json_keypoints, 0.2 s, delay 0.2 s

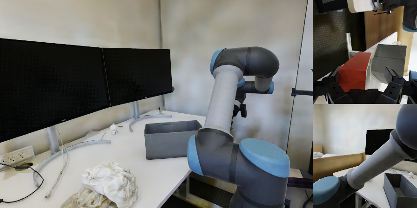R 154 -523 69, 25 83 -50, 14 48 87, 78. Camera 54 494 441, 46 -86 -23, -89 -46 -5
{"arm": {"points": [124.3, -623.2, 128.9, 146.8, -546.7, 26.7, 160.9, -500.1, 111.5]}}

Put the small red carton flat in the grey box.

{"arm": {"points": [125.1, -623.2, 138.7, 152.5, -530.0, 66.8, 156.6, -516.6, 91.4]}}
